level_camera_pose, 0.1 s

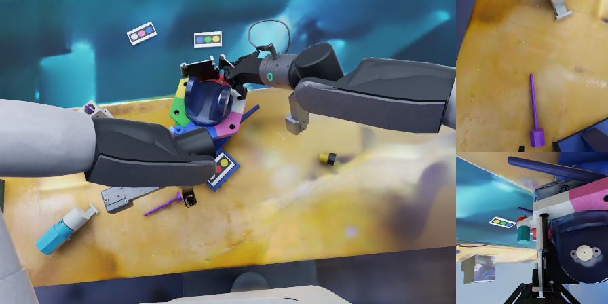R -35 674 354, -58 68 44, -70 -13 -70, 3. L -148 801 115, -19 98 -8, -40 0 92, 40. Camera 854, -6 97 25, 100 6 0
R491668338442568544430487430003 L463700279481598492460500592040

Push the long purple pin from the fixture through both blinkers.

R490669339442568544431486429000 L462703278481598492460500592039
